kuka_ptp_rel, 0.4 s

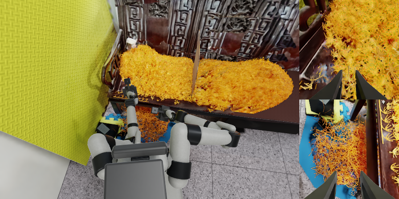R joints -21 71 -55 -128 10 20 -18, 371 -101 92, 35 55 -76, 94 -23 26, 32. L joints 10 -27 -1 -92 -25 29 0, 625 84 87, 88 3 -47, 7 -99 7, 18. Camera -135 -32 1227, 48 -2 -88, -7 -100 -2

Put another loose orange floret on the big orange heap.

R: GRIP(34.0)
L: PTP_REL {A1 -2.49, A2 -1.43, A3 -1.77, A4 4.80, A5 -0.29, A6 -0.92, A7 -0.66}
L: GRIP(0.0)
